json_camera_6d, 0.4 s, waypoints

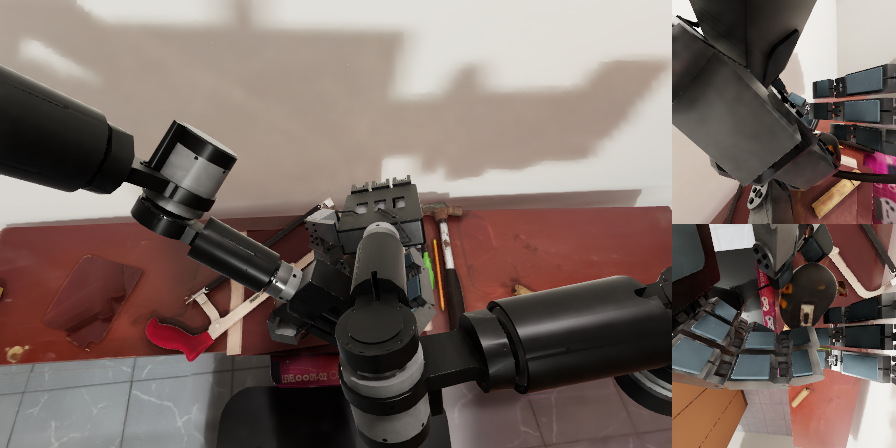R 47 80 579, 12 89 44, -71 39 -59, 46, tips -109 -55 138, -128 -134 131, -86 -132 129, -60 -148 126. L 37 73 574, 17 -62 77, 98 6 -17, 59, tips -109 52 140, -139 149 133, -89 138 135, -67 158 127. Base. Camera 734, 6 -49 -87
{"right": {"position": [0.047, 0.080, 0.579], "rotation": [0.698, 0.241, -0.674, -0.706, 0.388, -0.592], "gripper": 0.046, "thumb": [-0.109, -0.055, 0.138], "index": [-0.128, -0.134, 0.131], "middle": [-0.086, -0.132, 0.129], "ring": [-0.060, -0.148, 0.126]}, "left": {"position": [0.037, 0.073, 0.574], "rotation": [-0.064, -0.783, -0.618, 0.984, 0.055, -0.172], "gripper": 0.059, "thumb": [-0.109, 0.052, 0.140], "index": [-0.139, 0.149, 0.133], "middle": [-0.089, 0.138, 0.135], "ring": [-0.067, 0.158, 0.127]}, "base": [0.000, 0.000, 0.000]}

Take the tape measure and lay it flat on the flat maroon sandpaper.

{"right": {"position": [0.048, 0.079, 0.579], "rotation": [0.696, 0.236, -0.678, -0.707, 0.387, -0.592], "gripper": 0.099, "thumb": [-0.109, -0.049, 0.141], "index": [-0.147, -0.157, 0.138], "middle": [-0.121, -0.177, 0.135], "ring": [-0.094, -0.195, 0.128]}, "left": {"position": [0.037, 0.073, 0.573], "rotation": [-0.067, -0.779, -0.623, 0.983, 0.056, -0.176], "gripper": 0.057, "thumb": [-0.108, 0.052, 0.140], "index": [-0.139, 0.148, 0.131], "middle": [-0.090, 0.139, 0.135], "ring": [-0.067, 0.159, 0.127]}, "base": [0.000, 0.000, -0.001]}
